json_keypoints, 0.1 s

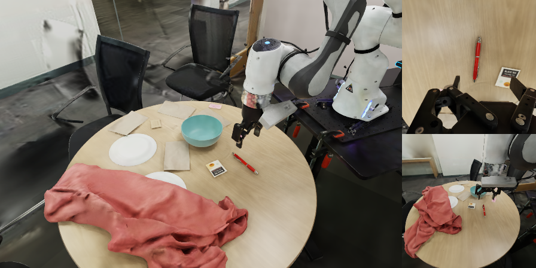R 516 64 125, 0 -2 -100, 93 36 -1, 87. Camera 878 616 699, -25 -72 -65, -95 32 0
{"arm": {"points": [516.8, 66.5, 245.1, 466.4, 45.0, 125.6, 566.6, 83.7, 124.7]}}

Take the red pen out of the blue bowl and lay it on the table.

{"arm": {"points": [518.5, 65.6, 243.2, 467.9, 43.9, 123.8, 568.2, 82.8, 122.7]}}
